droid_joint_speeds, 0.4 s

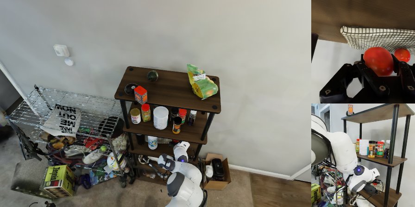R joints -44 53 36 -113 -19 203 -28, 749 -70 95, 75 19 -63, -29 95 -6, 54. Camera -20 -75 1469, 63 15 -76, 23 -97 0

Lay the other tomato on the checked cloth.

[0.51, 0.10, -0.28, 0.48, 0.50, -0.04, 0.03, 0.39]
